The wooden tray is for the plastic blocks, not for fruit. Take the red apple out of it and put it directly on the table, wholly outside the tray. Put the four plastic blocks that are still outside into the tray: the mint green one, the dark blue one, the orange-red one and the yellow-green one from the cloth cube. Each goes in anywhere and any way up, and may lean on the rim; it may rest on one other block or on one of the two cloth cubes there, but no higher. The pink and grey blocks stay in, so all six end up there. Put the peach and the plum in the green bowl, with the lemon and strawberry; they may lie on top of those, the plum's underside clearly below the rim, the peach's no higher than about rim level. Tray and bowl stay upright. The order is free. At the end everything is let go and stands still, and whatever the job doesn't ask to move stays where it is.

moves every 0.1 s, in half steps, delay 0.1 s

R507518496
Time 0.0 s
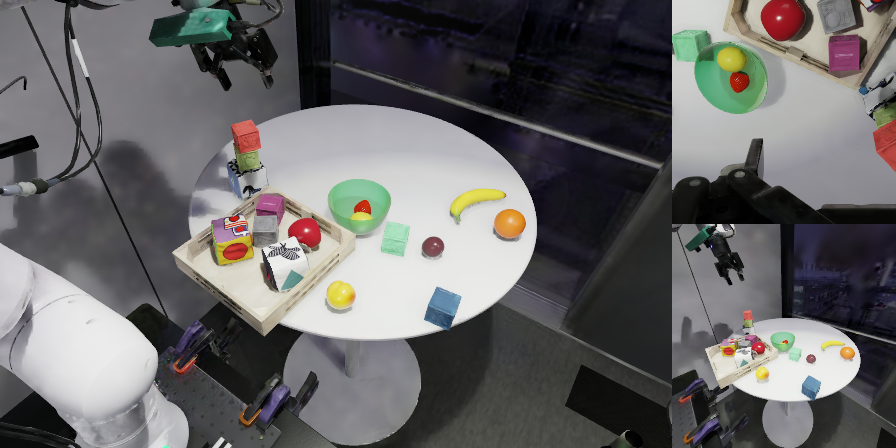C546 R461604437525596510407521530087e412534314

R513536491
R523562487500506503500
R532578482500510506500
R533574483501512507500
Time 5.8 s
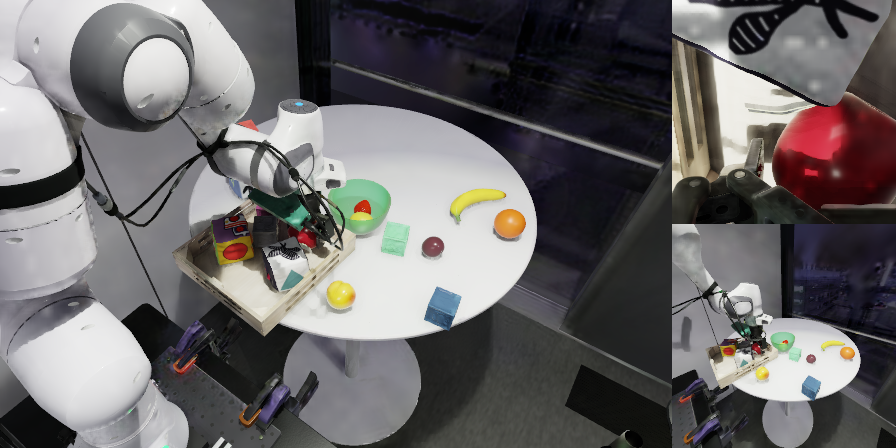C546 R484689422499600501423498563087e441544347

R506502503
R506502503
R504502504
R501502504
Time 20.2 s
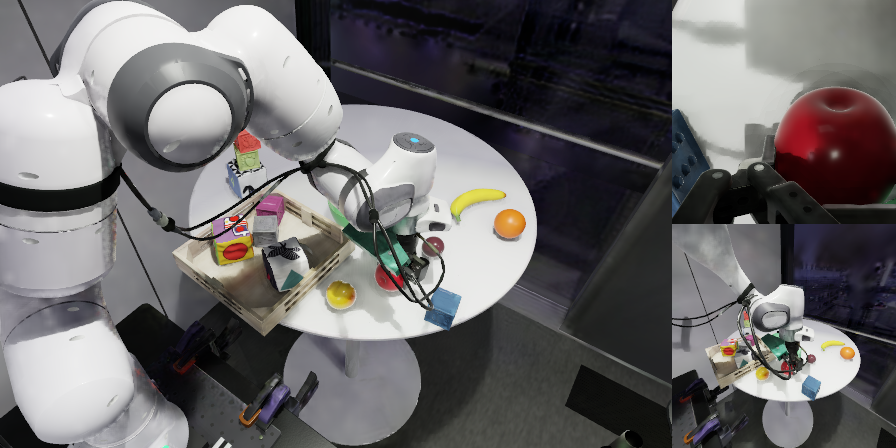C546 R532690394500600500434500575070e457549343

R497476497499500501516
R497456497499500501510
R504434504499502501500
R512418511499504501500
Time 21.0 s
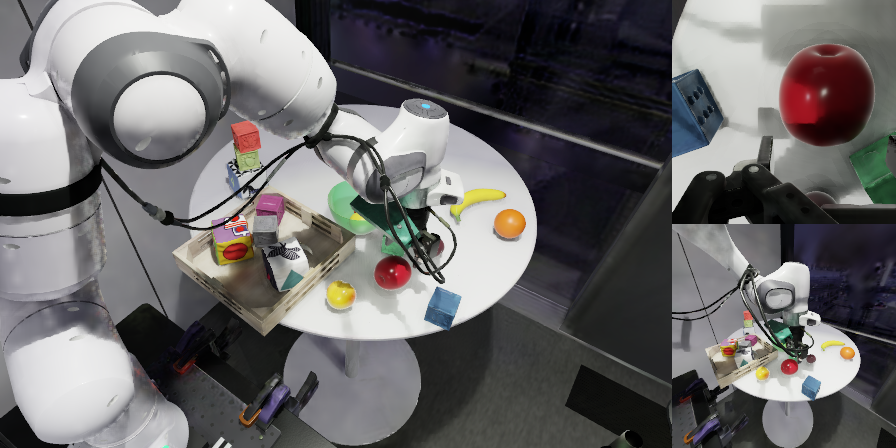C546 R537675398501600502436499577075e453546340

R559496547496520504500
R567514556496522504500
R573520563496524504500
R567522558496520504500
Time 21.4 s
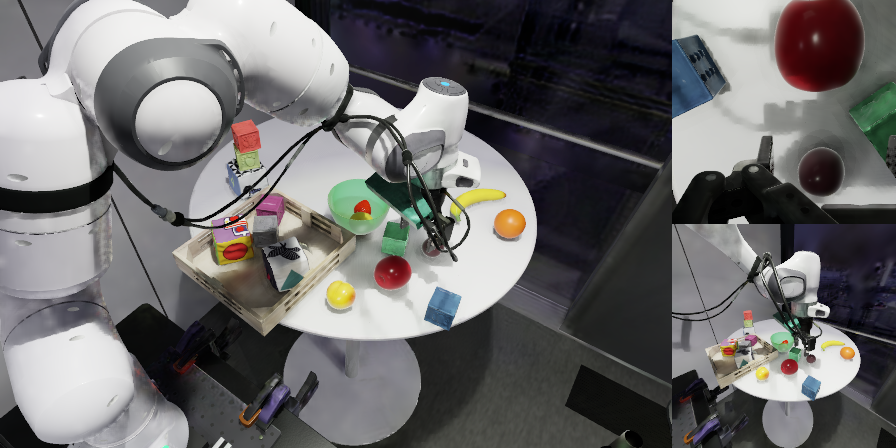C546 R545670404501600502443499582075e456548342

R558534550496518504500
R548542541496516504500
R541546533493514504500
R533546527493512504500
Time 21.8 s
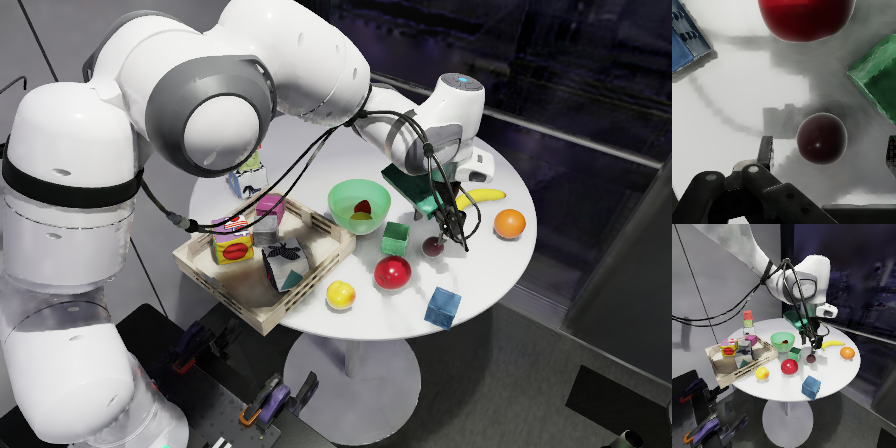C546 R552672410501600503449498586075e462554347

R529540523494510503500
R526534520494510503500
R522530518494508503500
R519528515494508503500
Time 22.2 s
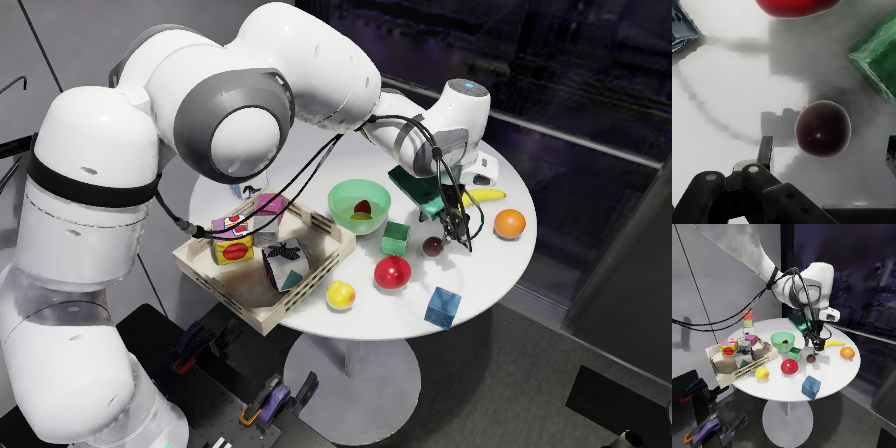C546 R555676413500600503452498587075e466558350

R518528514494508503500
R518530514494508503500
R514526509494508503500
R510522508494506503500
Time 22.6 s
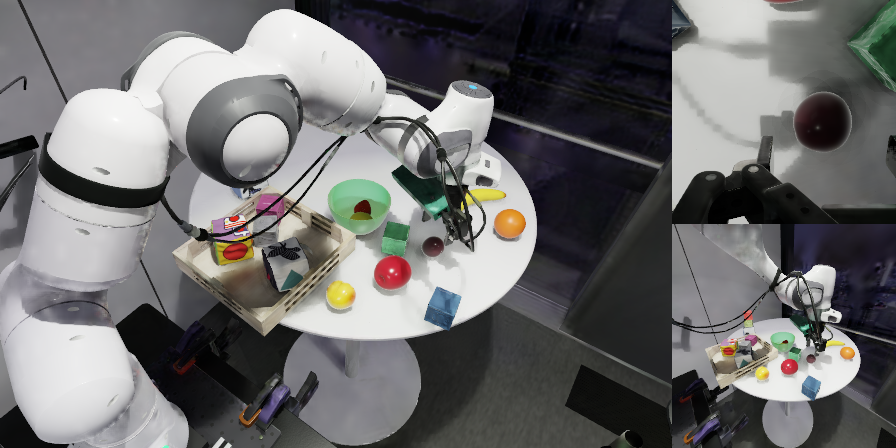C546 R557677415500600503453498588075e467560351

R507518505494506500500
R506516503494506500500
R504516502494504500500
R504516502494504500500
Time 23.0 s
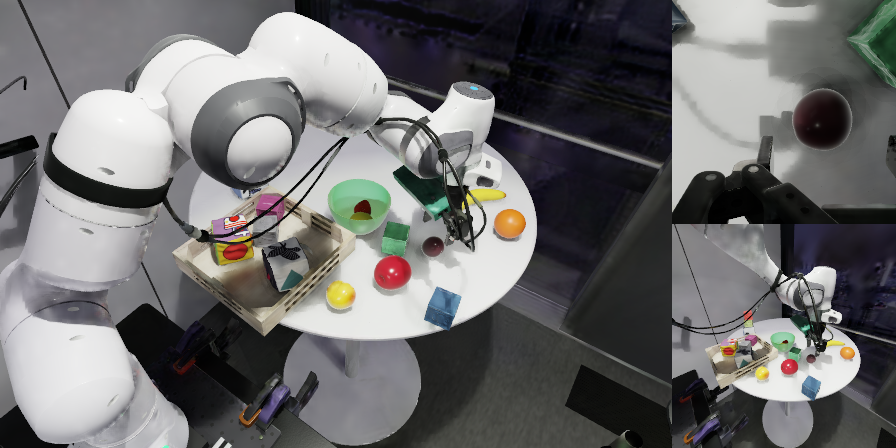C546 R558678415500600503454498589075e468561351

R504514502496504501500
R503512503
R504506502
hold
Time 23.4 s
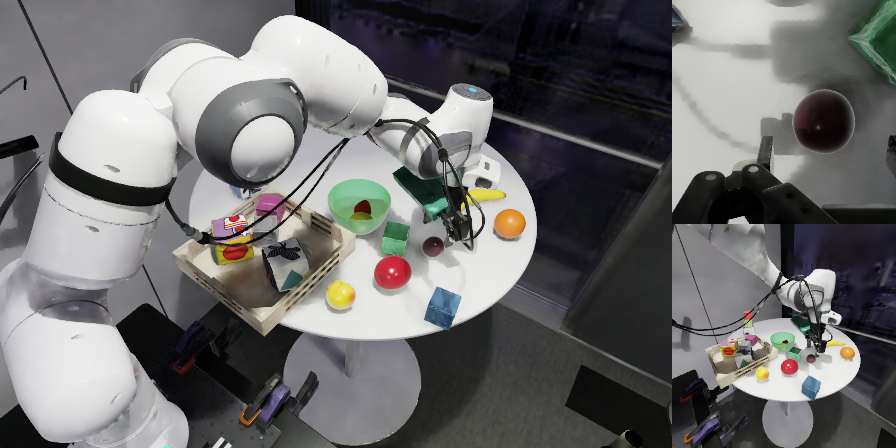C546 R558680416500600501455499589075e468563353

hold
hold
hold
R496498498
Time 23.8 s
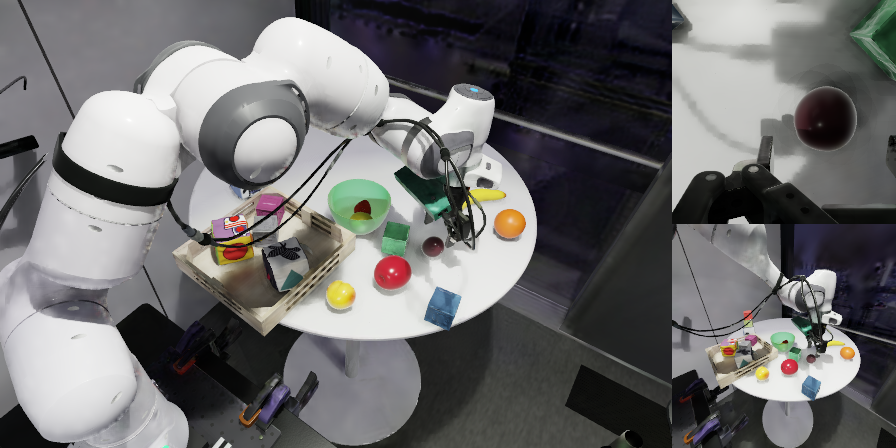C546 R558680416500600500456500590075e469564354

R496500498
R496500498
R496500498
R496500498
R496500498
R496518498
R497532497
R497542497
R501546501
R506542503
R508534506
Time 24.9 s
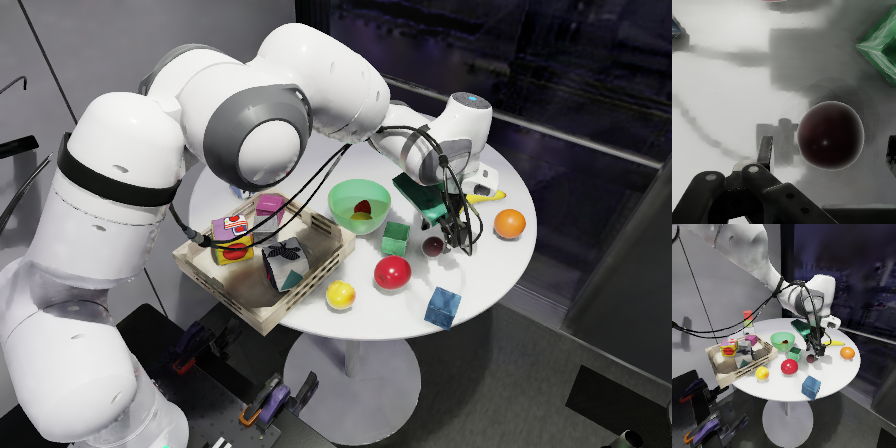C546 R557685415498600499456500590075e470565354

R508530506
R510526508
R510524508
R510524508
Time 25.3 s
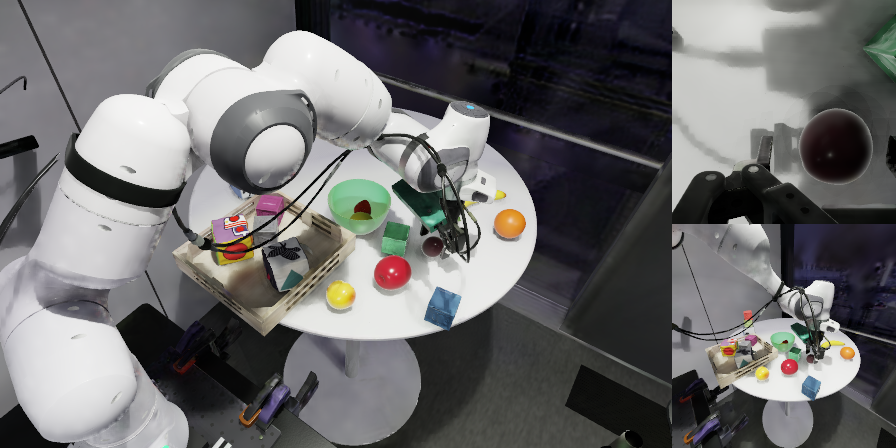C546 R557688414498600499456500590075e471567355

R510520508
R510514508
R510510508
R510506508
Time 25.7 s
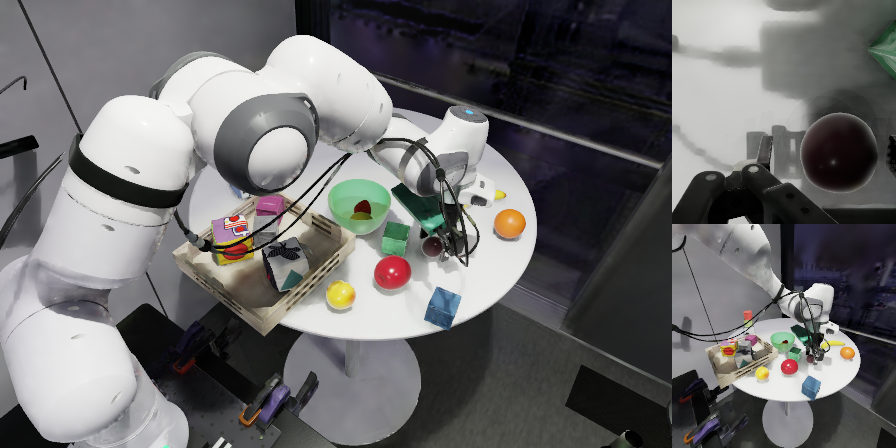C546 R557690414498600499456500590075e471568356

R505506506
R503504503
hold
hold
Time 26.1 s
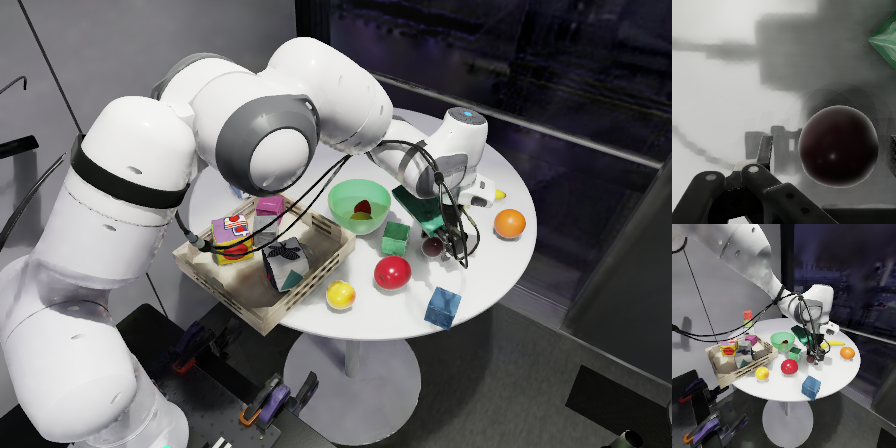C546 R558691415500600500456500590075e471568356

hold
hold
hold
hold
R499498499500498500460
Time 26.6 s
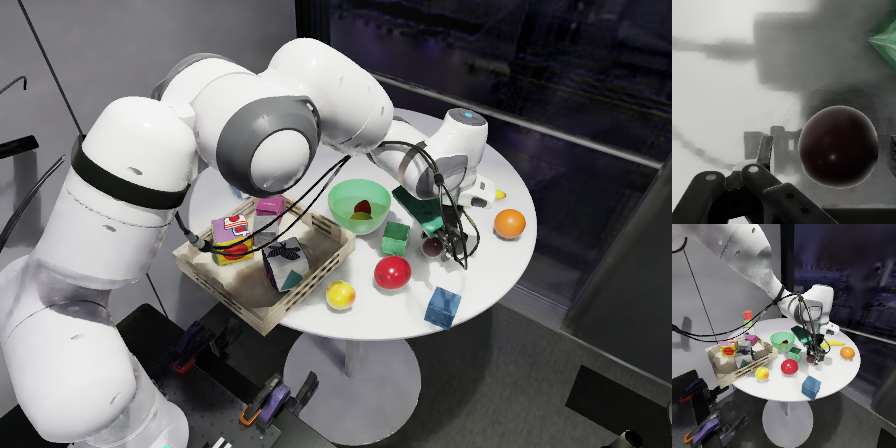C546 R558691415500600501456499590075e472568355

R499498499500498500460
R499498499500498500460
R499496499500500500460
R499496499500500500460
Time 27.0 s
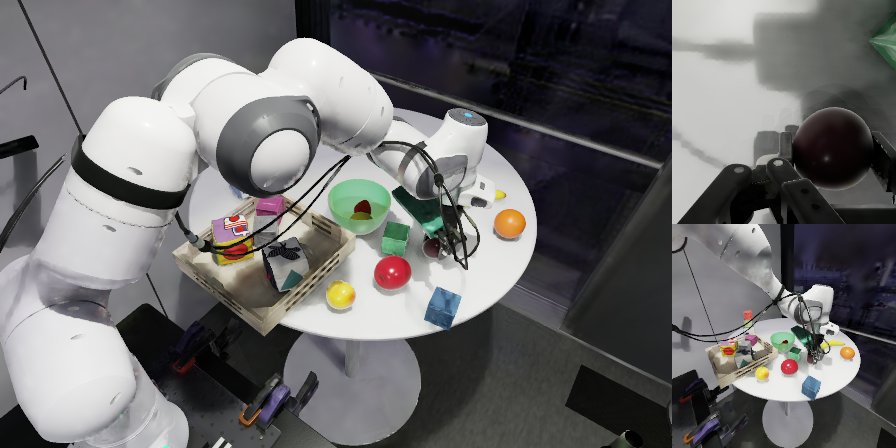C546 R558691415500600501455499589051e472568355

R499496499500500500460
R499476499500500500460
R499456499500500500460
R491430502499502501490
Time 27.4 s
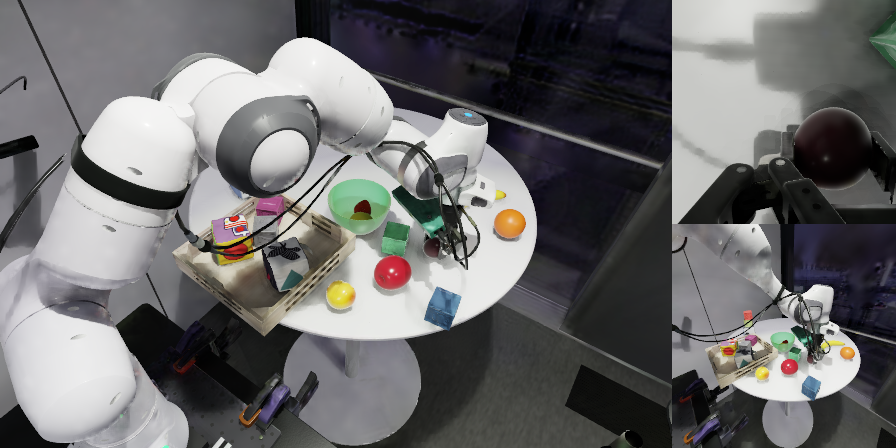C546 R558691415500600501455499589050e472568355

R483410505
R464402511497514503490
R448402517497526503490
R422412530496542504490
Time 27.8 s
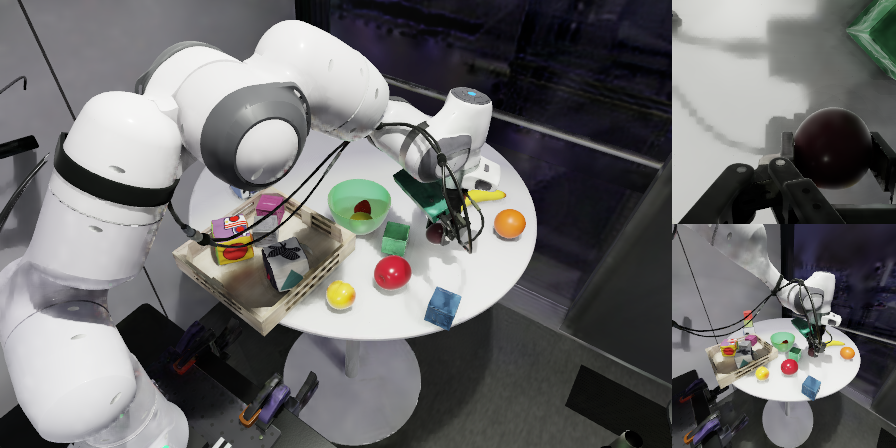C546 R558679418501600502457498590050e468563353

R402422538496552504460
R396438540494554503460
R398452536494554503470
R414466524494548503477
